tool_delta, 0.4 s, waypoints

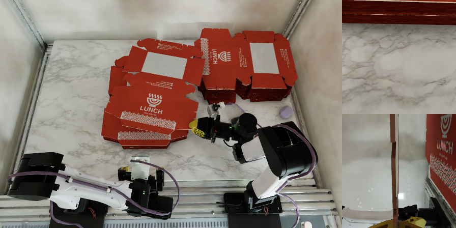R 87 814 376, -99 1 17, 1 100 -1, 1. L -83 867 234, 0 67 74, 100 0 0, 93. Camera 967, 1 89 46, 100 -2 0

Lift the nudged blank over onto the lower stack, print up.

R473525514497473496499 L500500500
